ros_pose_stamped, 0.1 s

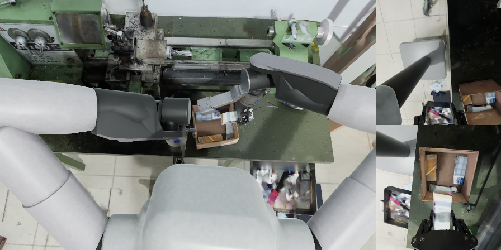R 366 -116 159, 0 -1 -100, 98 19 0, 34. L 216 62 190, -16 -11 -98, 99 -5 -16, 54. Camera 61 39 971, 31 1 -95, 4 -100 0
right_pose: {position: {x: 0.3664, y: -0.1159, z: 0.1593}, orientation: {x: 0.635, y: 0.772, z: -0.002, w: 0.002}}
right_gripper: {position: 0.0344}
left_pose: {position: {x: 0.2157, y: 0.0619, z: 0.1904}, orientation: {x: -0.718, y: -0.689, z: 0.095, w: 0.018}}
left_gripper: {position: 0.0538}

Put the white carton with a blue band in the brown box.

right_pose: {position: {x: 0.3673, y: -0.1092, z: 0.1571}, orientation: {x: 0.638, y: 0.770, z: 0.001, w: -0.001}}
right_gripper: {position: 0.0235}
left_pose: {position: {x: 0.2155, y: 0.0618, z: 0.1906}, orientation: {x: -0.718, y: -0.689, z: 0.096, w: 0.018}}
left_gripper: {position: 0.0542}
